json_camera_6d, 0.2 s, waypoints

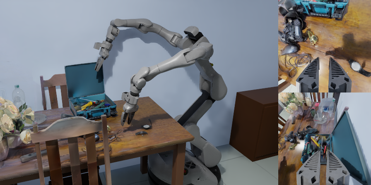R -345 -191 1998, -41 90 12, -44 -31 84, 25. L -91 209 1671, -25 84 49, 77 -13 62, 44. Camera 850, 0 -94 -34
{"right": {"position": [-0.345, -0.191, 1.998], "rotation": [-0.802, -0.289, -0.522, -0.436, -0.313, 0.844], "gripper": 0.025}, "left": {"position": [-0.091, 0.209, 1.671], "rotation": [-0.583, -0.531, 0.615, 0.774, -0.131, 0.620], "gripper": 0.044}}

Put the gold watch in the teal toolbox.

{"right": {"position": [-0.344, -0.208, 1.993], "rotation": [-0.801, -0.291, -0.524, -0.438, -0.313, 0.843], "gripper": 0.026}, "left": {"position": [-0.110, 0.207, 1.677], "rotation": [-0.657, -0.549, 0.516, 0.691, -0.166, 0.703], "gripper": 0.050}}
